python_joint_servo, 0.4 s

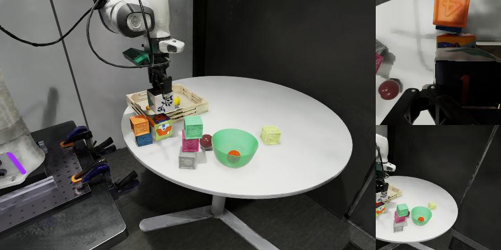R joints 8 7 -8 -142 2 149 3, 477 4 163, -1 0 -100, 6 100 0, 66. Camera 119 -682 521, 49 69 -53, 82 -57 0
arm.servo_j([0.144, 0.129, -0.134, -2.477, 0.032, 2.595, 0.052])
arm.gripper.move(0.066)

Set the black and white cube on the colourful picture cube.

arm.servo_j([0.137, 0.194, -0.119, -2.522, 0.056, 2.707, 0.037])
arm.gripper.move(0.026)
